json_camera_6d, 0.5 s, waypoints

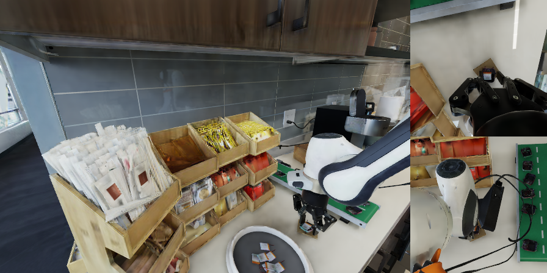R 371 322 587, 5 94 32, 36 28 -89, 48. Camera 528, -4 -95 -32
{"arm": {"position": [0.371, 0.322, 0.587], "rotation": [0.930, -0.162, 0.329, 0.364, 0.284, -0.887], "gripper": 0.048}}

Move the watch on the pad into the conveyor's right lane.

{"arm": {"position": [0.368, 0.322, 0.588], "rotation": [0.928, -0.157, 0.337, 0.369, 0.275, -0.888], "gripper": 0.048}}
